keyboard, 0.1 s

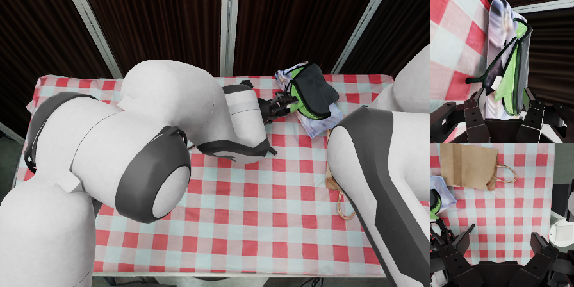R 258 584 212, -1 100 1, -8 1 -100, 85. L 206 830 469, 82 44 37, 40 -90 20, 54. Camera 895, -1 92 39, 100 1 0

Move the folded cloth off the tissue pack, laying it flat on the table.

L> d2 w1
